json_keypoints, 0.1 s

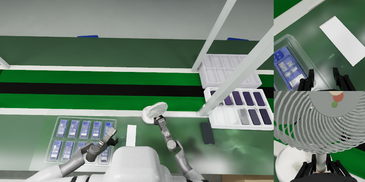R 464 -136 105, 92 33 -21, 37 -90 23, 19. L 291 169 81, 53 -36 -77, -57 -82 0, 40. Camera 39 18 1214, 49 0 -87, 2 -100 1
{"right": {"points": [353.1, -175.8, 130.4, 456.3, -118.9, 100.4, 470.8, -153.9, 109.5]}, "left": {"points": [227.8, 211.9, 173.3, 273.9, 143.8, 80.9, 308.0, 193.4, 81.0]}}

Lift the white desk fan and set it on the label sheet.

{"right": {"points": [353.1, -175.8, 130.4, 459.8, -127.5, 102.4, 467.2, -145.4, 107.1]}, "left": {"points": [227.8, 213.3, 173.8, 273.7, 144.6, 81.5, 308.4, 195.0, 81.5]}}
